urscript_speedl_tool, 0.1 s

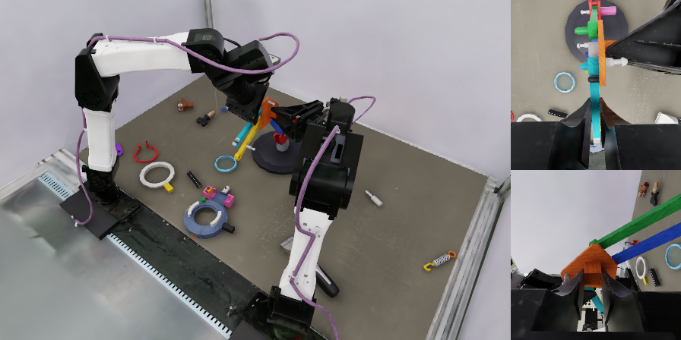R 56 548 720, -63 0 78, 1 100 1, 21. L -8 535 683, 39 76 53, 80 1 -60, 10. Camera 776, 0 73 68, 100 1 0

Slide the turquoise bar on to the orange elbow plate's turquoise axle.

speedl(in_tool([0.019, 0.002, -0.009, 0.00, 0.05, 0.02]), a=5) # right
rq_move(253) # right
speedl(in_tool([-0.013, 0.000, 0.030, 0.05, 0.51, 0.01]), a=5) # left
rq_move(255) # left
